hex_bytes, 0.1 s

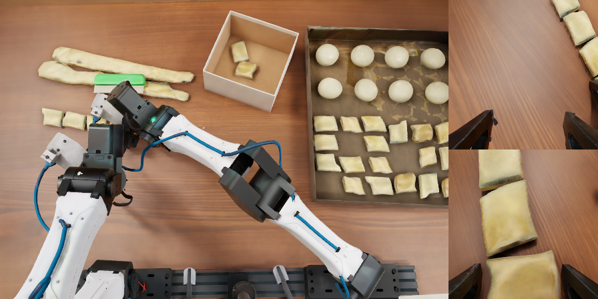R -280 905 342, -65 73 22, 33 0 95, 60. L -306 793 200, -55 77 31, 51 2 86, 52. Camera 919, -1 96 29, 100 1 0

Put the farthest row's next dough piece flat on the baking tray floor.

81480880280080080058B800800800800800800713
